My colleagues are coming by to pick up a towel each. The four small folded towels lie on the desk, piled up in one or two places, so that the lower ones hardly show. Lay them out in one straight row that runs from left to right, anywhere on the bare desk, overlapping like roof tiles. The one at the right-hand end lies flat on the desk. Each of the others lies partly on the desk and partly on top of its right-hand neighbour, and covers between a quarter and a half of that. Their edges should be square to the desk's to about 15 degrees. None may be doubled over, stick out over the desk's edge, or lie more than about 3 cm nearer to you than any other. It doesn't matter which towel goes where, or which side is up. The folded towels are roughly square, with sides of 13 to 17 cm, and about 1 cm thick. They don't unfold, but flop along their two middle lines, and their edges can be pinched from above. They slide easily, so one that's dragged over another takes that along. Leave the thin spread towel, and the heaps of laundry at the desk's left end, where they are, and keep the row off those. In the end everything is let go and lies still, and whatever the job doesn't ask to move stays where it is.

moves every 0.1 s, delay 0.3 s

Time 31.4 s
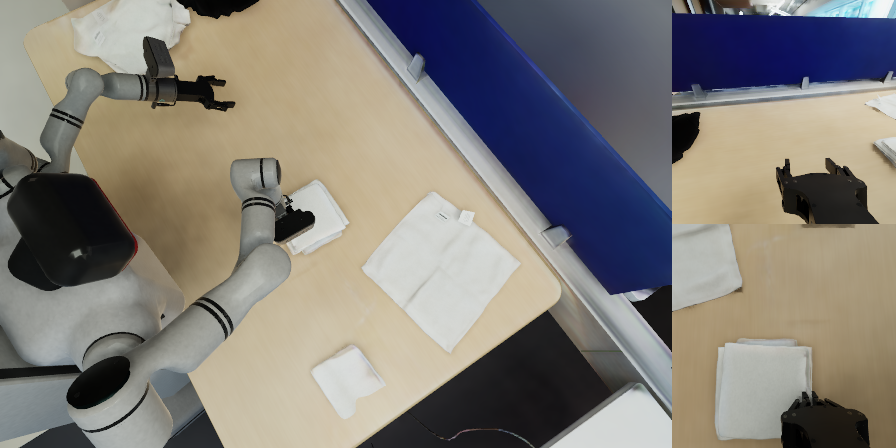C572 R465760335500600500414500449009e467665284 L432733416574559532539501408065e350693342

hold
hold
hold
hold
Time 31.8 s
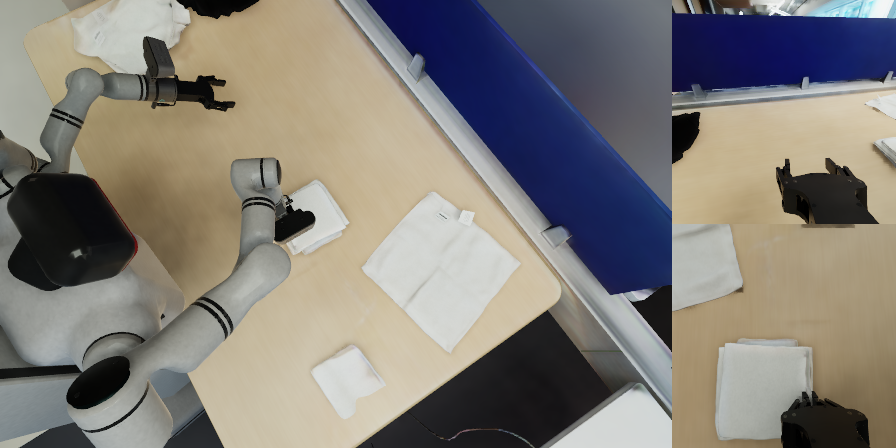C572 R465760334500600500414500449008e467665284 L432733416574559532539501408065e350693342

hold
R505479502503500502492
R509458505506500503492
R515449505507500503492
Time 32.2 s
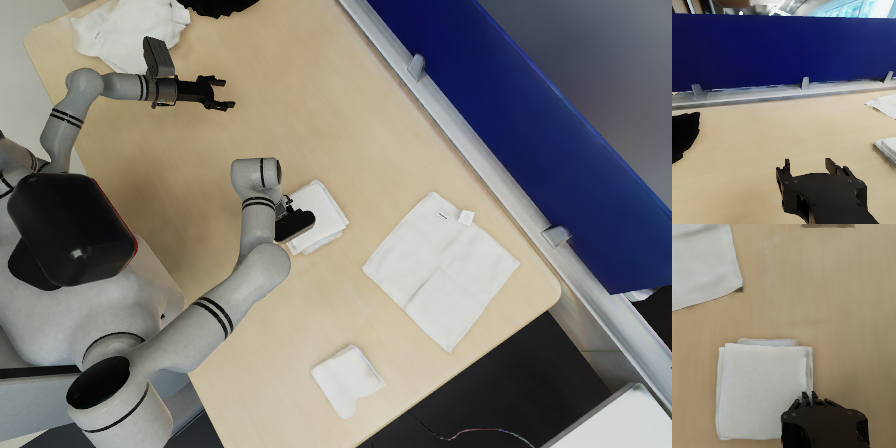C572 R465760334500600500414500449008e469664283 L432733416574559532539501408065e350693342

R515449504506500504492
R515449502506500504492
R514450501506500504492
R513458495505495504492
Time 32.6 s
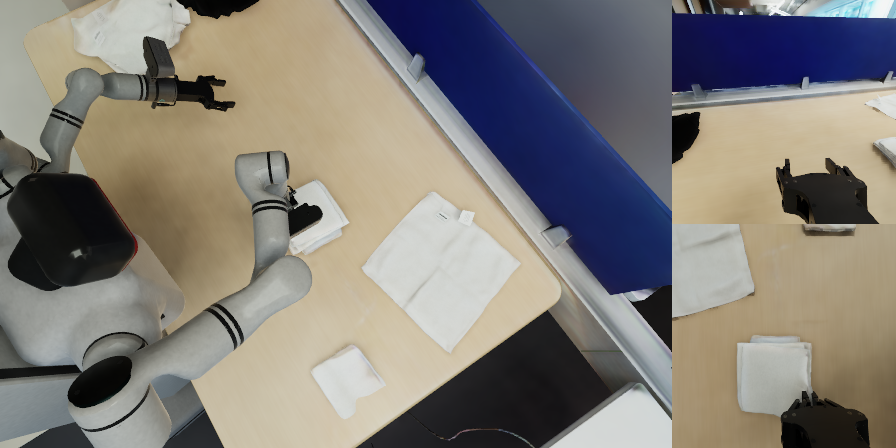C572 R468741337494599509414500448008e477659277 L432733416574559532539501408065e350693342

R512465489504489503492
R511471483503486502492
R510474481503485502493
R510476479503484503493
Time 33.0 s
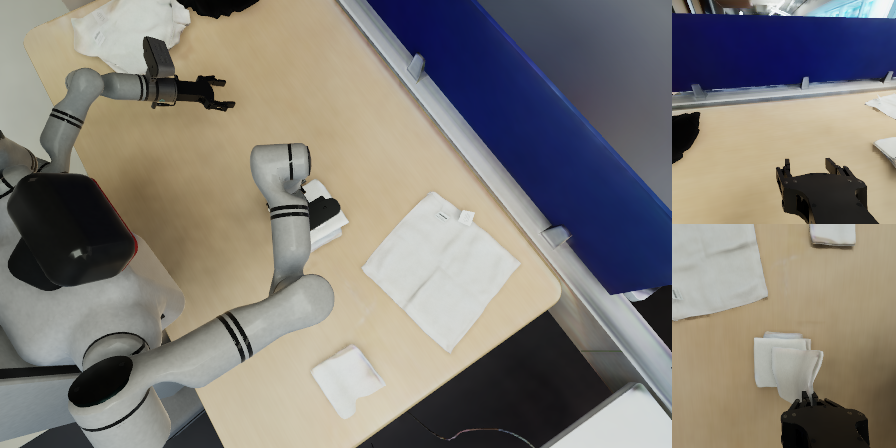C572 R472723336488598516419500441008e485652271 L432733416574559532539501408065e350693342

R509476478502484503493
R506486486501492501493
R502495495
R500500499
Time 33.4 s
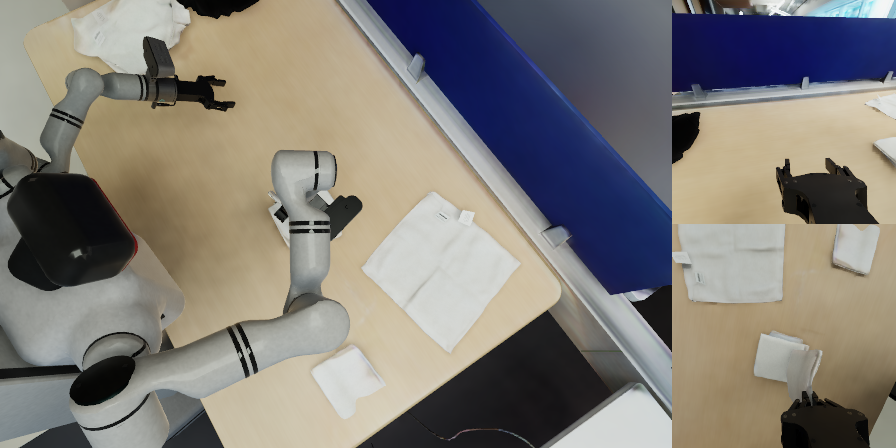C572 R476713328480597516436500423008e490648265 L432733416574559532539501408065e350693342

hold
hold
hold
hold
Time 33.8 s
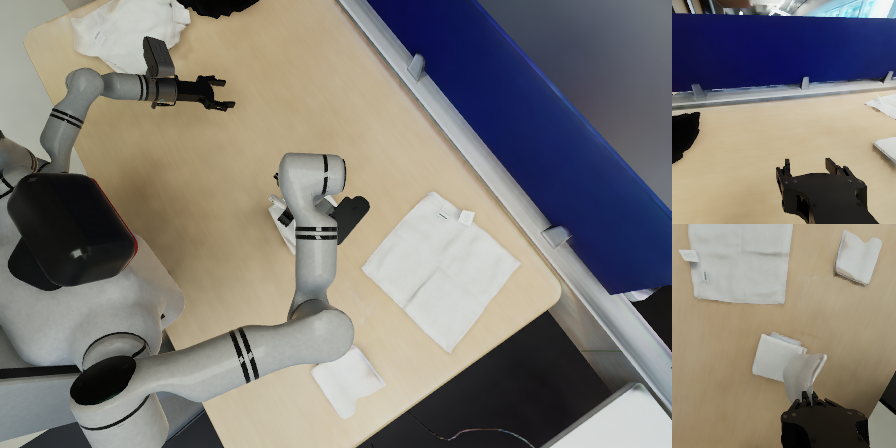C572 R476712327480597517437500423008e491647263 L432733416574559532539501408065e350693342

hold
hold
hold
hold
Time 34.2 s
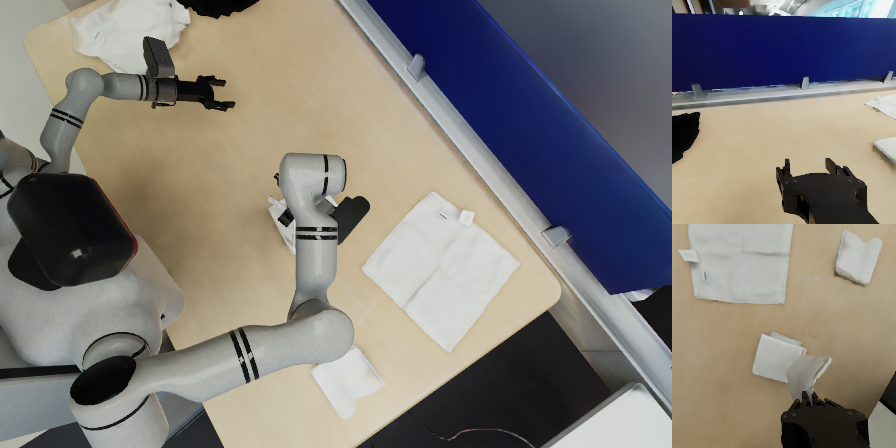C572 R476712327480597517437500422008e491647263 L432733416574559532539501408065e350693342

hold
hold
hold
hold
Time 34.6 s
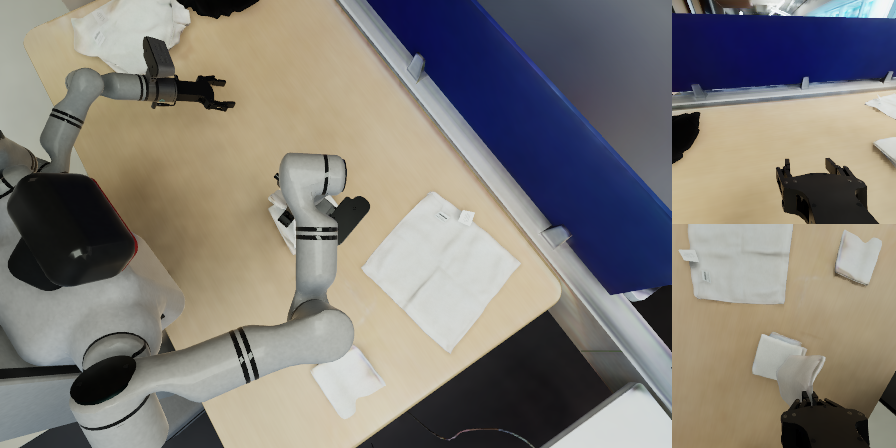C572 R476712327480597517437500422008e491647263 L432733416574559532539501408065e350693342

hold
hold
hold
hold
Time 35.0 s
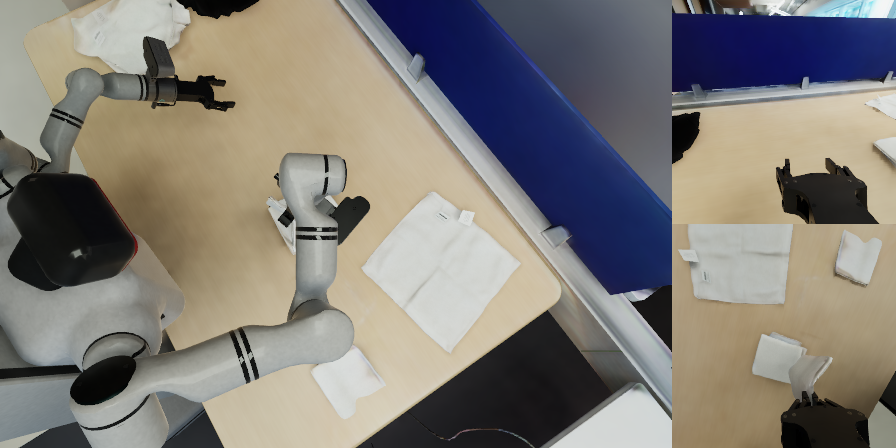C572 R476712327480597517437500422008e491647263 L432733416574559532539501408065e350693342

hold
hold
hold
hold
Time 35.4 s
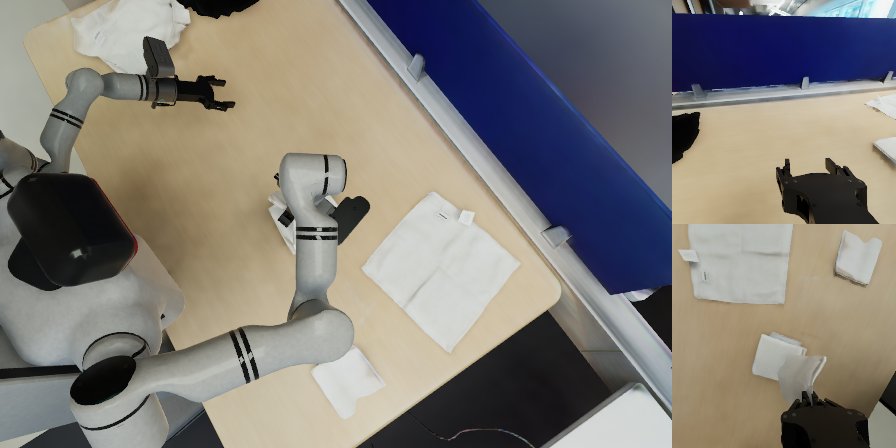C572 R476712327480597517437500422008e491647263 L432733416574559532539501408065e350693342

hold
hold
hold
hold
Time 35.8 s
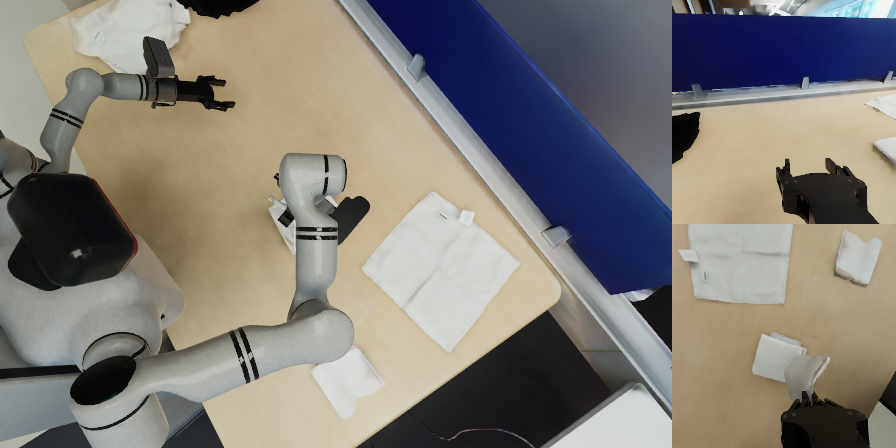C572 R476712327480597517437500422008e491647263 L432733416574559532539501408065e350693342

hold
hold
hold
hold
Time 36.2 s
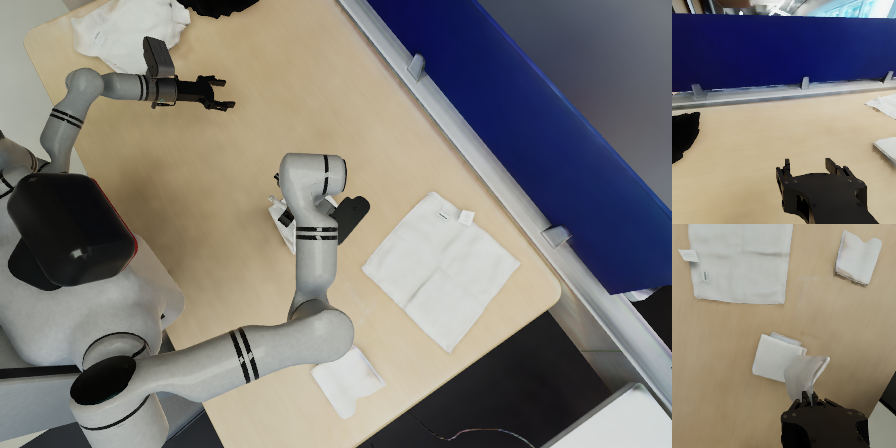C572 R476712327480597517437500422008e491647263 L432733416574559532539501408065e350693342

hold
hold
hold
hold
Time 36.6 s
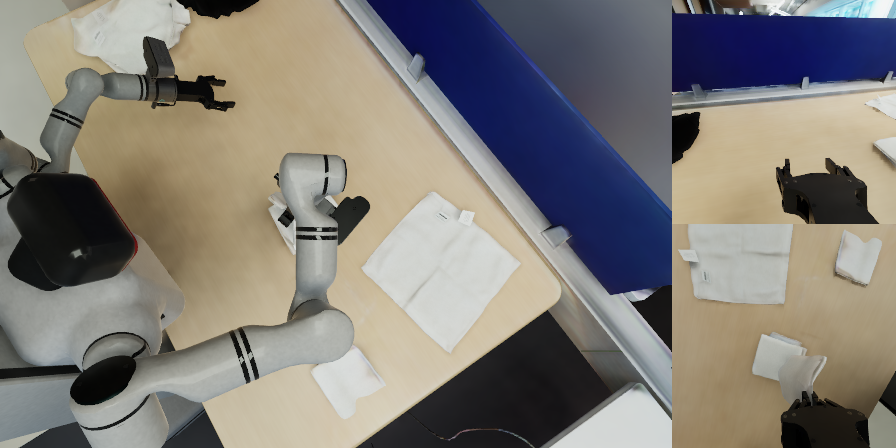C572 R476712327480597517437500422008e491647263 L432733416574559532539501408065e350693342

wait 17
R504501492500491500493
R508502483500483500493
R512502479499483500493
R512502479499483500493
R512502479500482500493
R512503478500482500493
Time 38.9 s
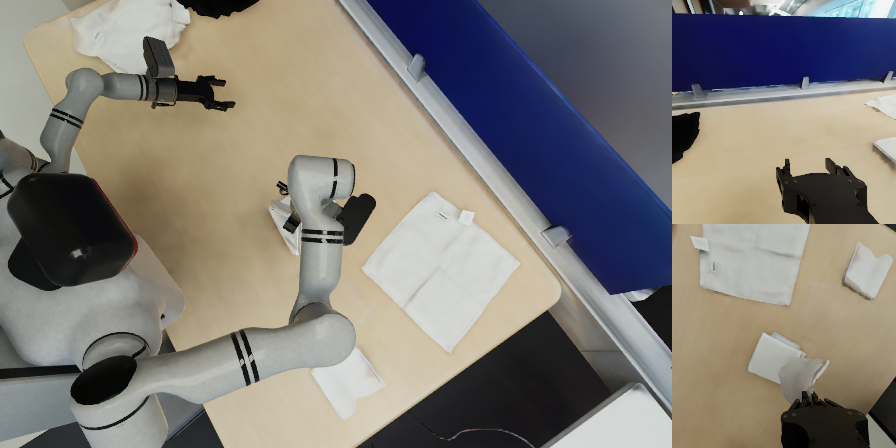C572 R479713322477597512454501411008e492647261 L432733416574559532539501408065e350693342

R512503478499483500493
R511502479499483500493
R511502479499482500493
R512502479499482500493
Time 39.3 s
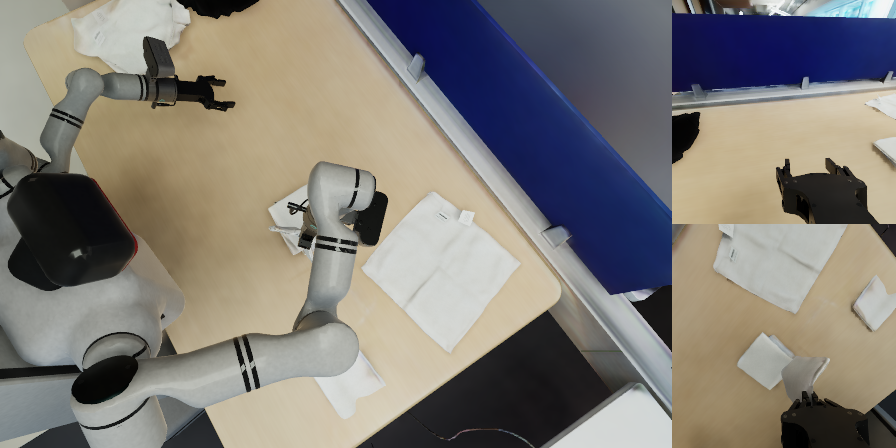C572 R483714313475597506481501402008e493646259 L432733416574559532539501408065e350693342

R512502479500482500493
R512502479500482500493
R512502478499483500493
R512502479499483499493
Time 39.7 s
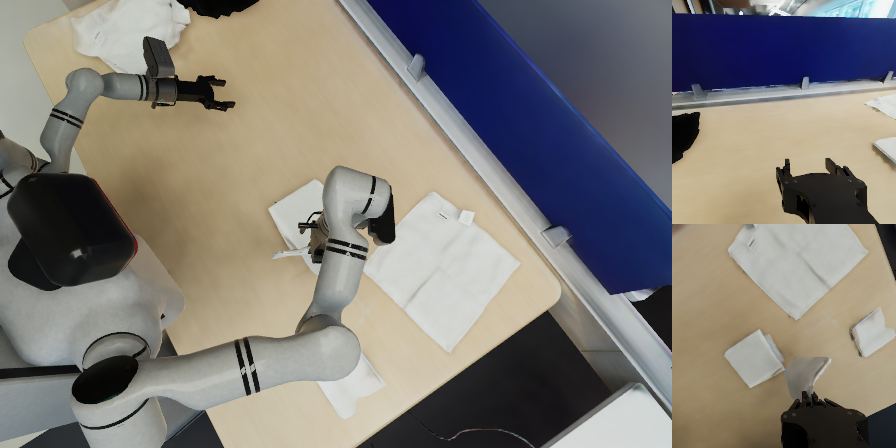C572 R488715305474597498509501400008e494644257 L432733416574559532539501408065e350693342

R512503479499482499493
R511504479500481500493
R510505479500482500493
R510506478499483499493
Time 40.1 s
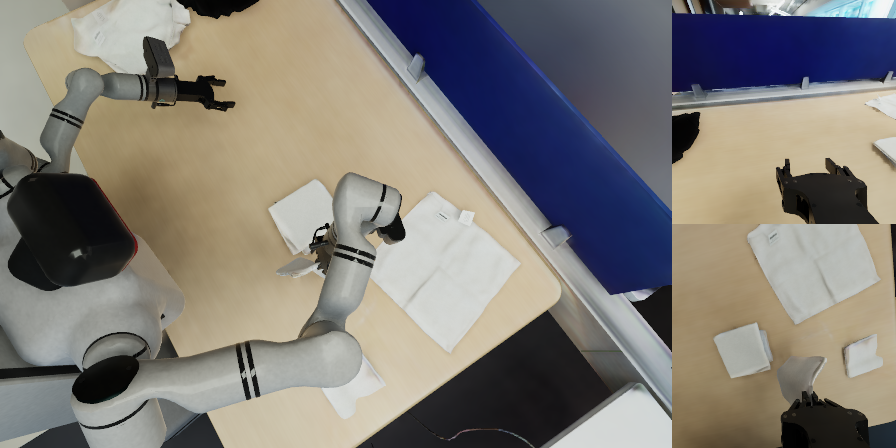C572 R492716297476597491537500407008e495644255 L432733416574559532539501408065e350693342

R508510475500491497493
R508515471502499496493
R507519469503501496493
R506520470503501496493
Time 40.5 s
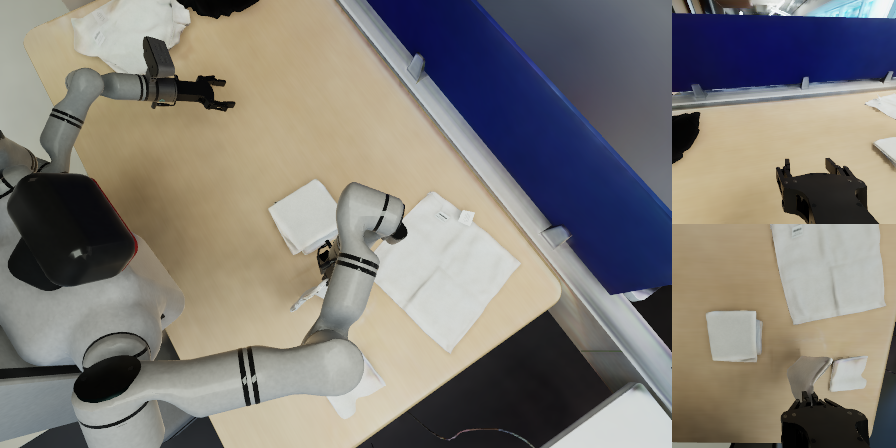C572 R495719288480597486557500418008e495645249 L432733416574559532539501408065e350693342

R505521471503500496493
R505522470502501496493
R504522470502501496493
R504521470502501496493
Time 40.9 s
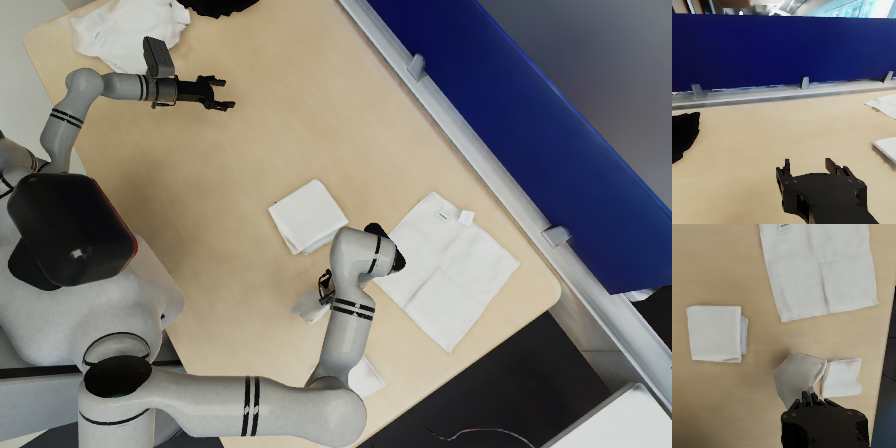C572 R497727276485598490557501418008e495649234 L432733416574559532539501408065e350693342

R504521470503501496493
R504522470503500496493
R504522469502500496493
R503521470502501496493
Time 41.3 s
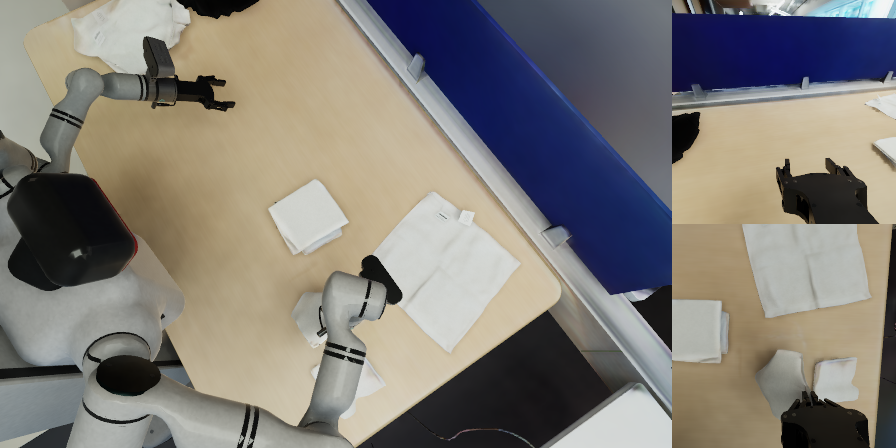C572 R498736265490599494556501417008e490652220 L432733416574559532539501408065e350693342

R503521470502501496493
R503521470502501496493
R501513481501501497493
R501513486501500498493
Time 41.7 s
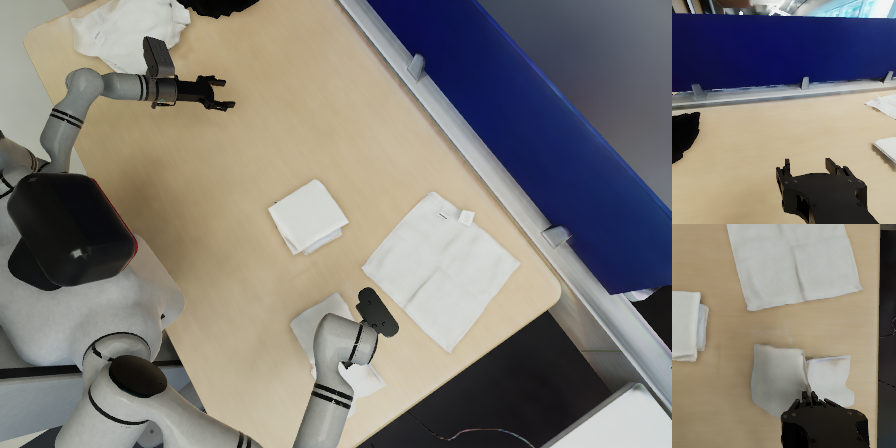C572 R500745253496600498556500417008e484654208 L432733416574559532539501408065e350693342

R504516489
R503518486
R502516492
R501513496
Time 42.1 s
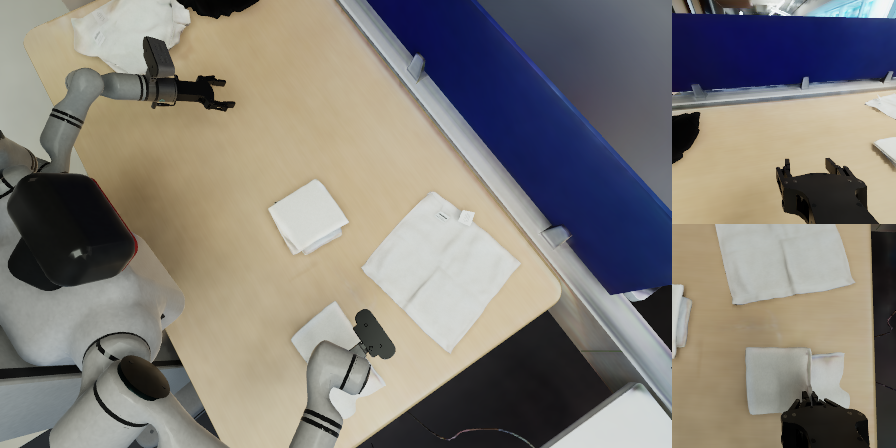C572 R501751246500600499557500417008e478655201 L432733416574559532539501408065e350693342

R501511498
R501509499
R501507498e495507499
R501507498e495506499
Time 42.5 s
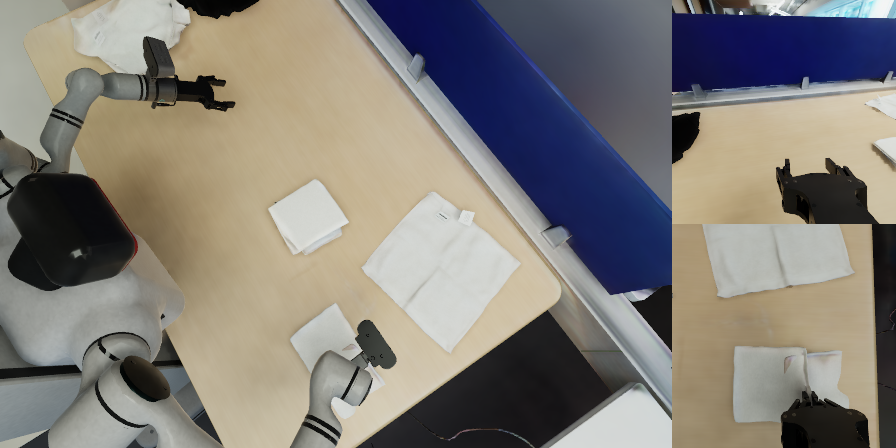C572 R502756243499600499556500417008e476658200 L432733416574559532539501408065e350693342

R500507498
R500507499
R500505499
R500503500
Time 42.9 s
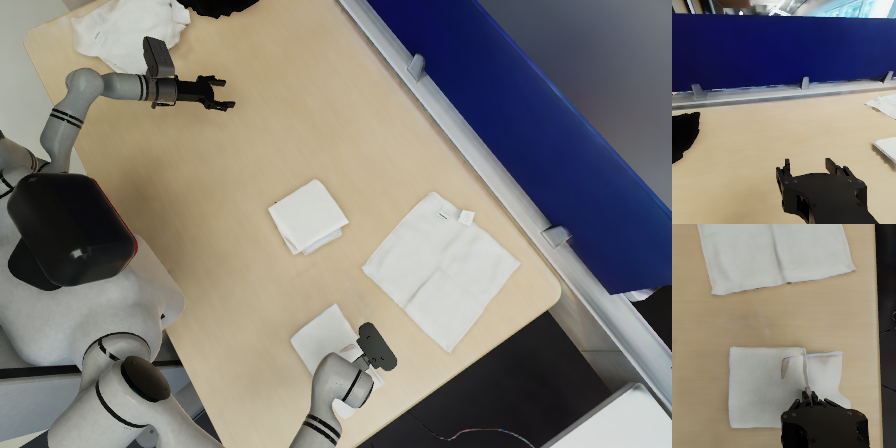C572 R502759242499600499556500417008e475660201 L432733416574559532539501408065e350693342

hold
hold
hold
hold
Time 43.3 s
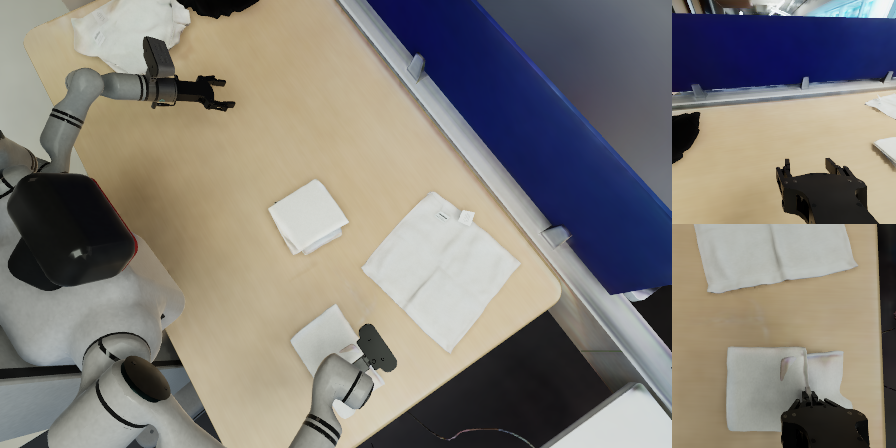C572 R502760242499600499556500417008e475660201 L432733416574559532539501408065e350693342

R500499501501500499540
R500499500501500499540
R500490499500500500535
R501481501500500500516
R498471517
R495467530500501499500
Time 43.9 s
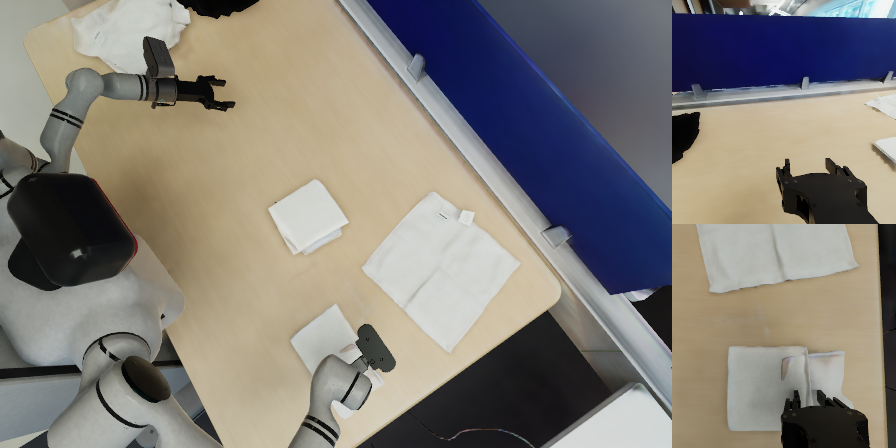C572 R502759242500600500556500417046e476659201 L432733416574559532539501408065e350693342

R495477537501499498500
R494490533501499498500
R492498534
R492499535502500499500
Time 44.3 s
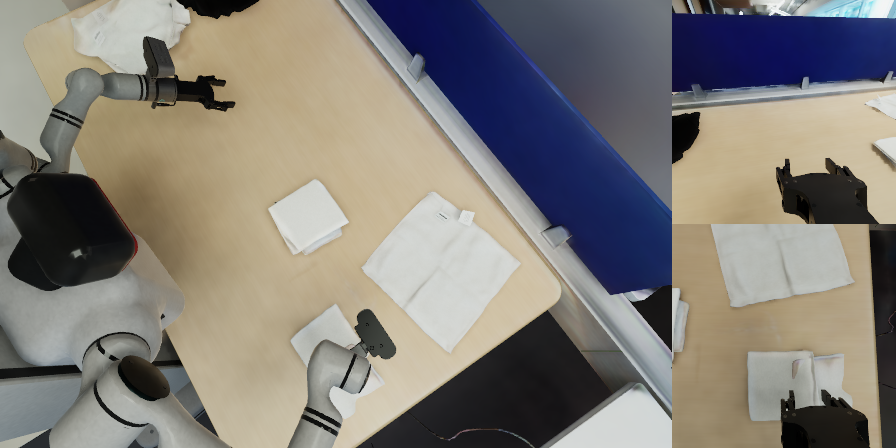C572 R501748252501600500555500416050e480658204 L432733416574559532539501408065e350693342

R492500536
R492500535501499498500
R492500536e504516529
R492500536501500499500e502515530
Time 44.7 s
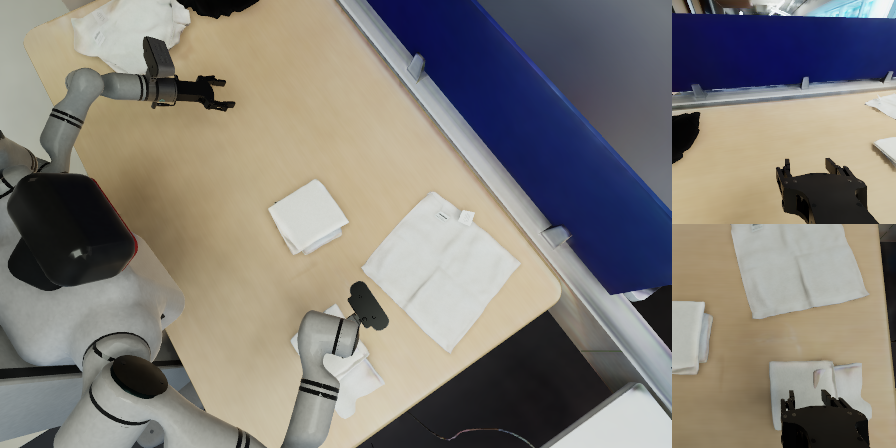C572 R498748265502600502554500416050e483661213 L432733416574559532539501408065e350693342

R491500537502501499500
R492499536
R491500535501499499500
R492500535501500498500
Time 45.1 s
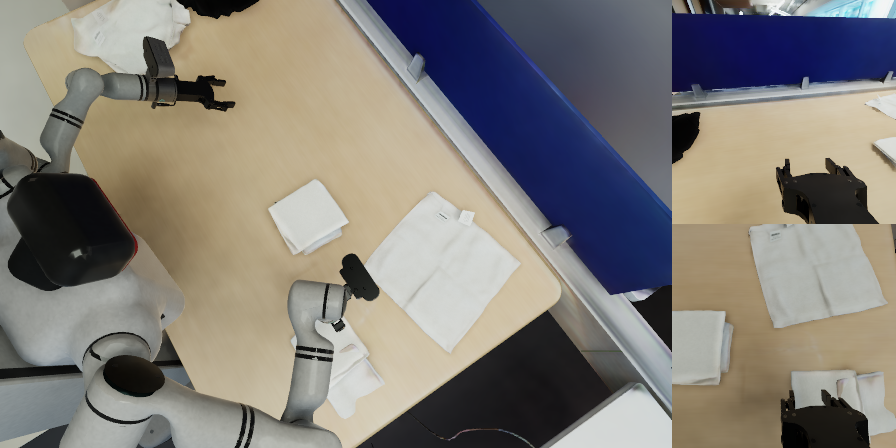C572 R496748280505600503553500415050e485666225 L432733416574559532539501408065e350693342

R491500536
R492499536502500499500
R492499536
R492500535501500498500
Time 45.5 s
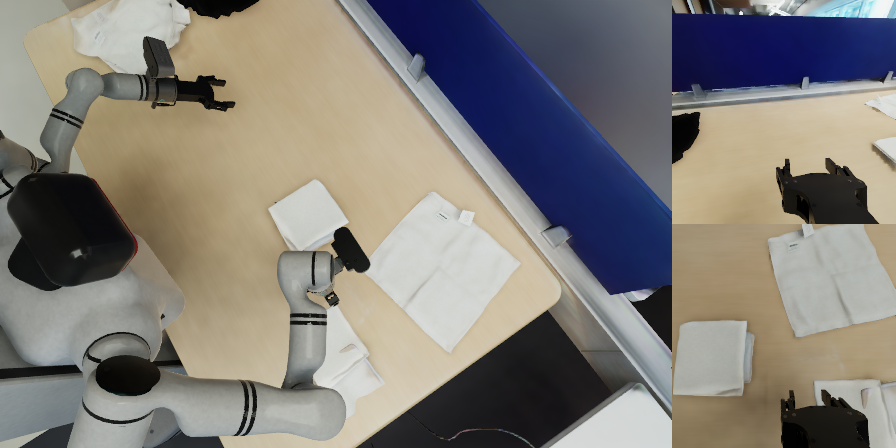C572 R493748293507600504553499415050e486668238 L432733416574559532539501408065e350693342

R491500536
R490500536502500499500
R494499523e492504518
R495501520
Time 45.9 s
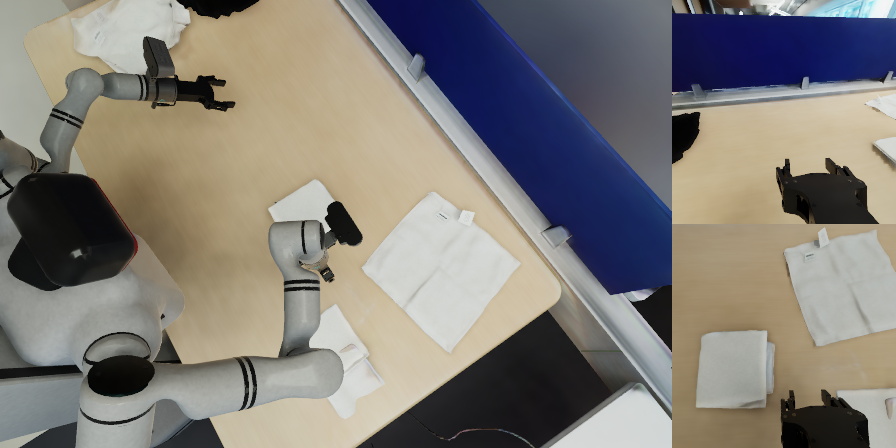C572 R491748307509599504552499415050e485668250 L432733416574559532539501408065e350693342

R495504519500500499500
R494504522
R495506516
R497507512501500499500
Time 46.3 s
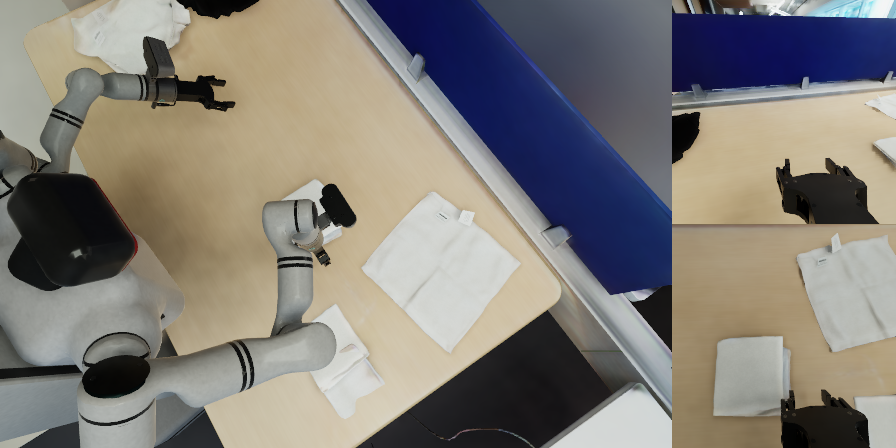C572 R489748316510599506552499414050e482669259 L432733416574559532539501408065e350693342

R497507510
R497505508
R498504506
R498504506
